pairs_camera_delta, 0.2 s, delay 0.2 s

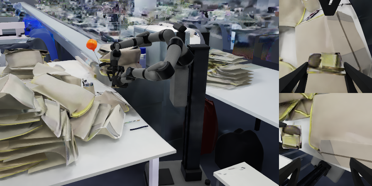R -193 -105 2027, -4 98 -22, -49 17 86, 75. L -159 -52 1926, -39 31 86, 92 12 38, 54. Camera 812, 0 -94 -34

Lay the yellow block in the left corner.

R: position x=-14 y=-5 z=+13 rotation rx=+0.9 ry=+0.7 rz=+2.6 grip=+2 | L: position x=+11 y=+15 z=-20 rotation rx=+1.3 ry=-1.5 rz=-1.1 grip=-41
